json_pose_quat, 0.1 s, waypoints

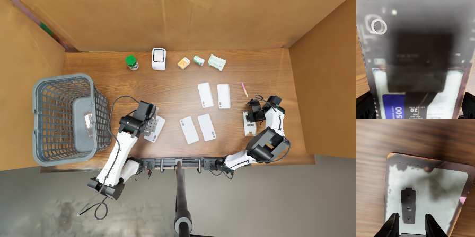R 292 -456 35, 2 2 -100, 17 -98 -2, 24. L 245 171 206, 20 3 -98, -32 -94 -10, 76. Camera 141 1 1019, 15 0 -99, 0 -100 0
{"right": {"position": [0.292, -0.456, 0.035], "rotation": [0.010, -0.996, -0.086, -0.011], "gripper": 0.024}, "left": {"position": [0.245, 0.171, 0.206], "rotation": [0.033, -0.981, 0.166, -0.095], "gripper": 0.076}}

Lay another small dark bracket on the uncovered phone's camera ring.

{"right": {"position": [0.293, -0.457, 0.036], "rotation": [0.008, -0.996, -0.086, -0.011]}, "left": {"position": [0.231, 0.147, 0.193], "rotation": [0.036, -0.979, 0.150, -0.133], "gripper": 0.069}}
